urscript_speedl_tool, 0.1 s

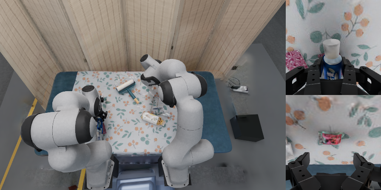R 187 1109 732, 51 86 -4, 8 0 100, 79. L -292 1111 414, 2 98 -21, 100 0 7, 32. Camera 1177, 1 87 49, 100 -1 0

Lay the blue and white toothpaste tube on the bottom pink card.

speedl(in_tool([0.006, 0.002, 0.016, 0.00, 0.00, 0.00]), a=5) # right
rq_move(18) # right
speedl(in_tool([0.000, 0.000, 0.000, 0.00, 0.00, 0.00]), a=5) # left
rq_move(215) # left
